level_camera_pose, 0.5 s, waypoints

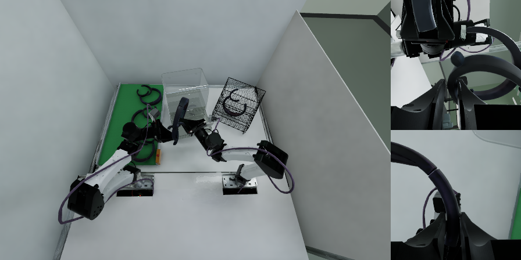R -39 655 403, -59 -23 77, -5 97 25, 15. L -73 648 313, 98 -9 17, -6 -99 -15, 12. Camera 964, 3 88 47, 100 -4 0
R490664351441477577495597525015 L482662328598491517494401485012

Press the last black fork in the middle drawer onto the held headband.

R490664351441477578496596526000 L482664328598493517495401485000
